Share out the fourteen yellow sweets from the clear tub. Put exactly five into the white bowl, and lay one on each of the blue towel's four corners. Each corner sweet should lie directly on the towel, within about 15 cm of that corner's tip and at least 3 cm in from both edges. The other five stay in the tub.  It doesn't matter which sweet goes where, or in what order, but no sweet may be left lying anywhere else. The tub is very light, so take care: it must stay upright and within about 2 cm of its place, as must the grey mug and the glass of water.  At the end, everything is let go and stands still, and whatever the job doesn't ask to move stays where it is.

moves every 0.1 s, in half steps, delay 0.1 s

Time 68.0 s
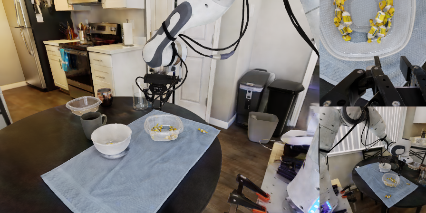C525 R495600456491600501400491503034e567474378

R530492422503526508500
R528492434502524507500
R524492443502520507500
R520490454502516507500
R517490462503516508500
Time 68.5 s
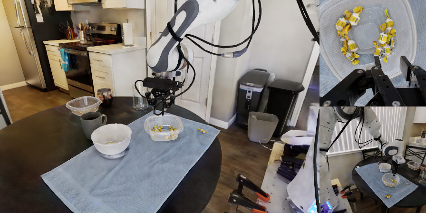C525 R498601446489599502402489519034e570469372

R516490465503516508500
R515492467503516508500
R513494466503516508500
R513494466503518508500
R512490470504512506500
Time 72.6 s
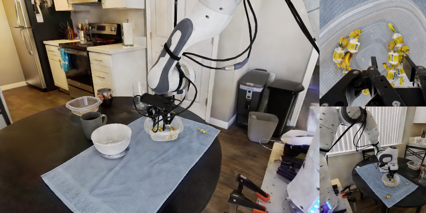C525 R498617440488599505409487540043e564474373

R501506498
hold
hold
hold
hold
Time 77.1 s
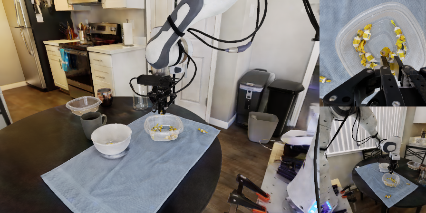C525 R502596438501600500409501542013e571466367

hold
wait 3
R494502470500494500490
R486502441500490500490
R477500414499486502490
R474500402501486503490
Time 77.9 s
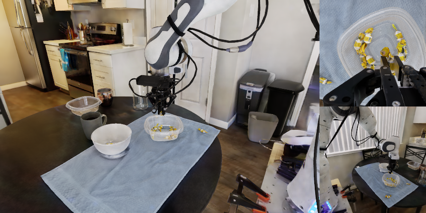C525 R501596434501600499408501539013e571466365

R474498402501486503490
R475498404502488505490
R474500406502488505490
R473500408504488506490
R479500432504492506490
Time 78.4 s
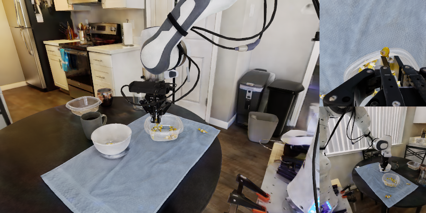C525 R496596416503600498405503531013e573463359

R477500431504492506490
R476500429502492507490
R473500419502490507490
R476500435502492507490
R475502432504492506490
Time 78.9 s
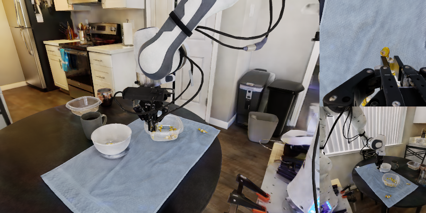C525 R492596401503600498403503525013e575461355

R474506428504492506490
R472508418504490506490
R475508432502492507490
R475510432502492507490
R474514430502492507490
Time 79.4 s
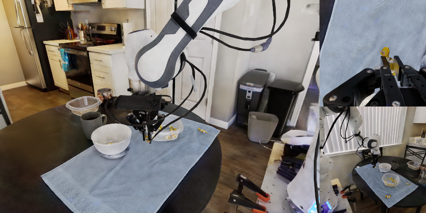C525 R488597387503600499402503519013e575461352

R471518420502490507490
R473516436502492507490
R472522433502492505490
R470528433502492505490
R467536425500490504490
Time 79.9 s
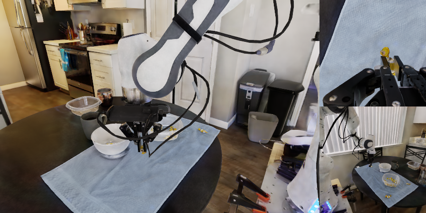C525 R485598373502600500401502513013e574461349

R470536439500492506490
R466542438500492504490
R465544435500492504490
R461548423500490504490
R462542438500492506490
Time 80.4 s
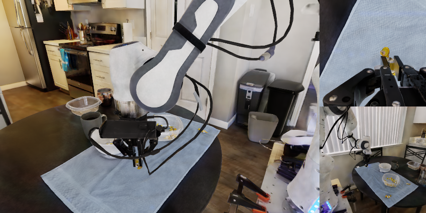C525 R483603360503600500400503507013e571462346

R458546437500492506490
R456550436500492504490
R453554428500490504490
R453562428500488504490
R454564435500488504490
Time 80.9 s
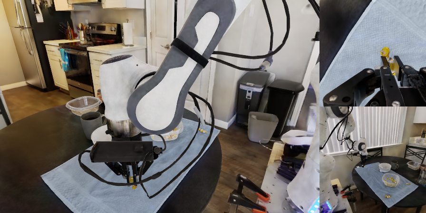C525 R480609347502600500400502500013e566465343

R460562448499490504490
R464550465498494506490
R465546474498496506490
R469542480
R471540480
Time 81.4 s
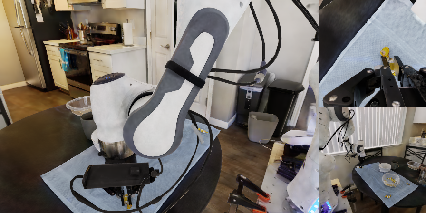C525 R477616339502600500400502494013e560469340

R473538481
R472534483
R474534484
R475534486
R475534486
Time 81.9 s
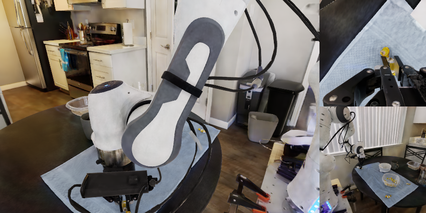C525 R476619337502600501400502493013e557471339

R476530489499502504521
R478526489499502504521
R478522491498502506520
R479520492498500506511
R479518492
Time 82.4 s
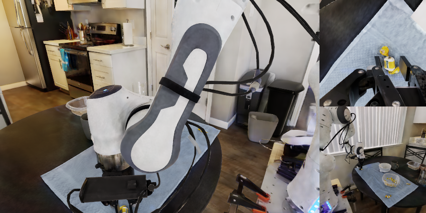C525 R476621336502600501400502494033e556473339

R481518493
R483516494
R488514498
R492508499
R497502501
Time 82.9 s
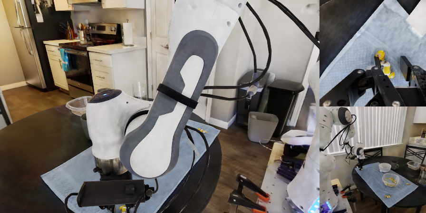C525 R473624335500600500400500493034e554474339

hold
R502496501
R502496501
R503496499
R503496499
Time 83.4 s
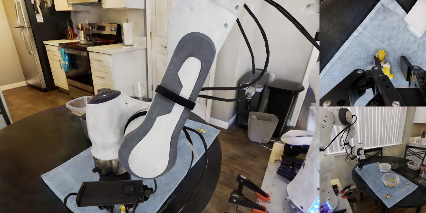C525 R473624335500600500400500494034e554475340

R503496499
R502496501
R504496501
R504496501
R504482506
R506468513
R513446533
R521430551501496498500
R534426569501490496500
R542428580501486496500
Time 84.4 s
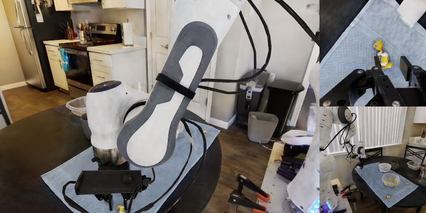C525 R471618339498600500400498494034e556472341

R546436586501484496500
R541456561500488494500
R542464563500488494500
R541466565500486494500
R541464578500486496500
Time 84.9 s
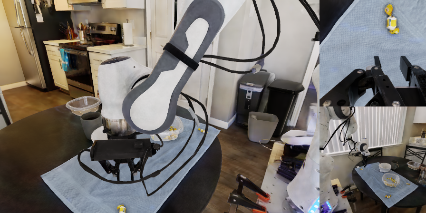C525 R475609353498600500401498488034e564466346

R536470563501488496500
R536468568500488496500
R538468568500486496500
R541464578500486496500
R536470563500488496500
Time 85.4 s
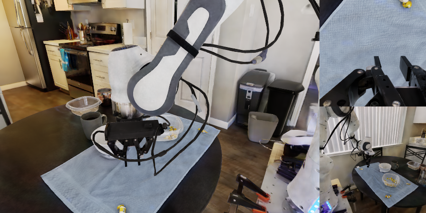C525 R478604366498600500402498482034e569464349

R537474566500488496500
R538476568500488496500
R540476580500486496500
R536480563500488496500
R534484567497488497500
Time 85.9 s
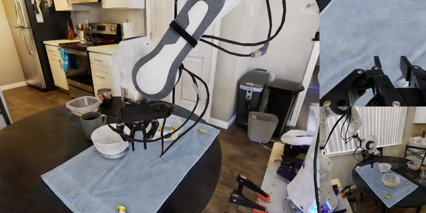C525 R482600381498600501403499476034e572462352

R534486569497486497500
R536488580497486497500
R529488563497490497500
R526490566497490497500
R523490567497488497500
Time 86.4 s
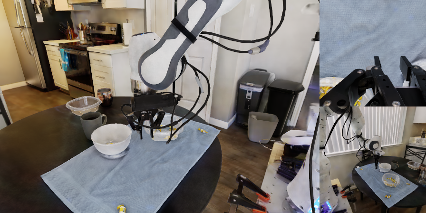C525 R488599395499600501405499470034e574462356

R524492578497486497500
R519494563497488497500
R519498567497488497500
R519502574495488496500
R519506584495486496500
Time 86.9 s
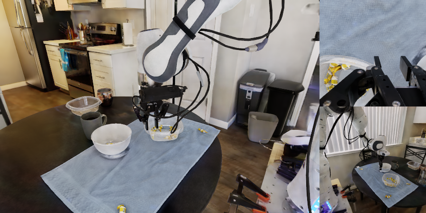C525 R492597408498600502407499464034e575462359

R514508570495490496500
R513512572495490496500
R512512573497488497500
R514512585497486497500
R512512569497488497500
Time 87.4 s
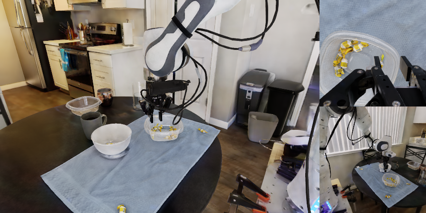C525 R496597422498600502409499459034e575463364

R512516569495488496500
R510518562495488496500
R509518561495488496500
R508518557495490496500
R504516545495492496500
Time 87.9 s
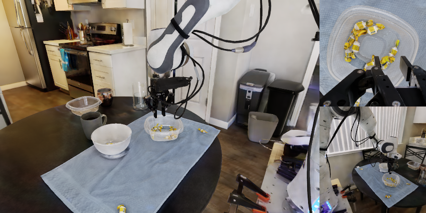C525 R499598434499600502411499454034e573466368

R503516537497492497500
R501514530497492497500
R501514526497490497500
R501514524497492497500
R502514522497492497500
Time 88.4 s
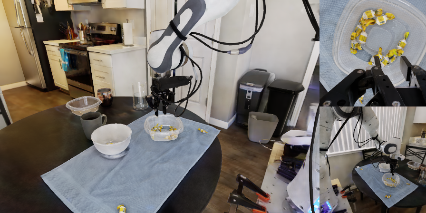C525 R500599441499600502413500451034e572468372

R504514523495492496500
R504514523495492496500
R502512518496494499500
R500510511496494499500
R498508506496496499500
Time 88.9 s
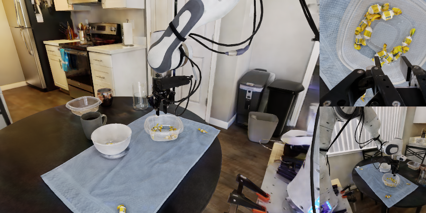C525 R501600444499600501414500448034e571469373

R497508503
R497508503
R497508503
R499508502
R499506502
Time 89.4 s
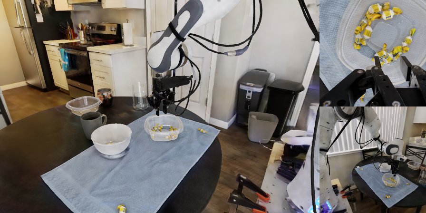C525 R501600444499600500415499447034e571469374

hold
hold
hold
hold
hold
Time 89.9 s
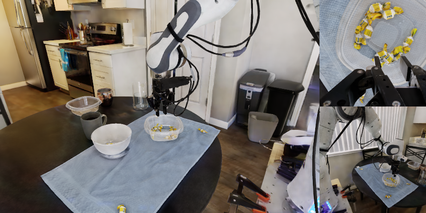C525 R500601445500600500415500447034e570470374

hold
hold
hold
R501524498500494500490
R501548498500490500490
R498572499500488500492
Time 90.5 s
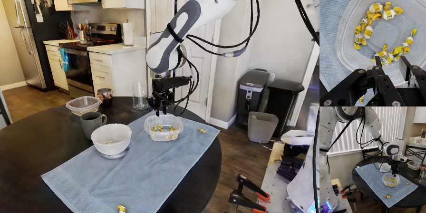C525 R501602444500600500416500446027e569471374

R494586504502488501500
R488582508503492503500
R484572509503496503500
R486554503502498505500
R490538498502498505500
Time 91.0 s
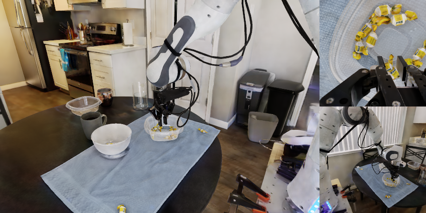C525 R502615444503600499419502442023e565476378

R490522498502498507500
R489512500502498507500
R489506500502498507500
R489504502502500505500
R489504502502500505500
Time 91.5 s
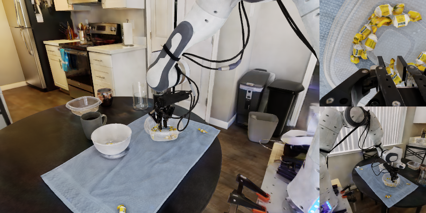C525 R502618443503600499419501442023e563478379

R489504502502500505500
R493504502
R497504501
R502512501
R502518501
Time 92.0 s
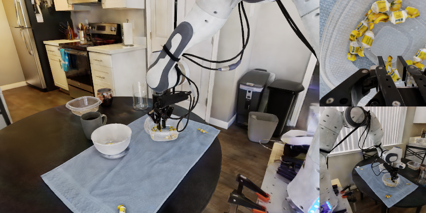C525 R501619444501600499419500441023e563478379

R503522499
R501522498
R500518500
R500514500
R499508502500500500477
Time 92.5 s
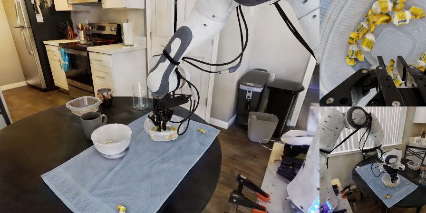C525 R501622444500600500419500442023e563480381

R497504501500500500477
R497500501500500500480
R498500499500500500490
R498498499
hold
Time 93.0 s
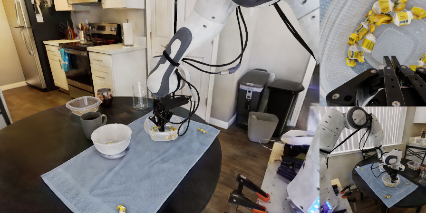C525 R501623444500600500419500442004e562480381

R501484498
R501470498
R501444496
R504420495
R506390490
R511366483
R496370466
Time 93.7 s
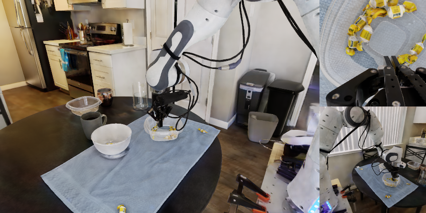C525 R499615445498600501419499442004e565477379

R481382450
R481418450498500493497
R487452456500500494497
R496474471501500492497
R503484480499502491497
